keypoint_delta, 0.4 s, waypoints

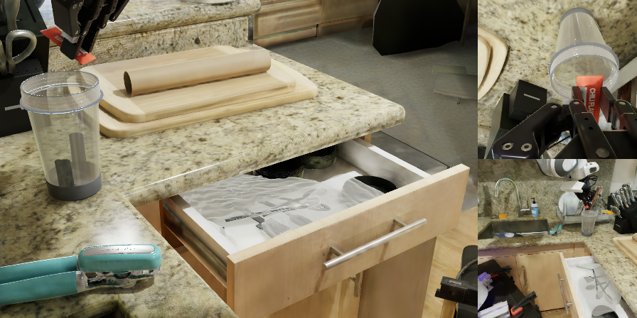R -196 209 708, -45 87 21, -43 0 -90, 25. Camera 590, 0 46 89, 100 0 0

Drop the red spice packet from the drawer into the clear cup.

R491497498490500478511500523
